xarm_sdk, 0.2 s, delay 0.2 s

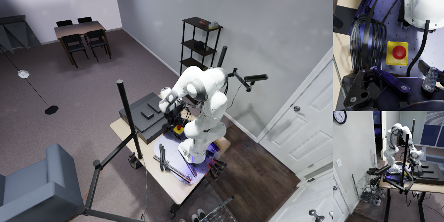R 65 288 120, 6 -37 -93, -98 -20 2, 87. Camera -542 -226 1141, 47 49 -73, 73 -68 0
arm.set_servo_cartesian([64.9, 288.3, 120.3, 178.8, -22.2, -78.3])
arm.set_gripper_position(845)

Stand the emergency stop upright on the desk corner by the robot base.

arm.set_servo_cartesian([68.0, 268.9, 84.3, 180.5, -21.7, -81.3])
arm.set_gripper_position(850)
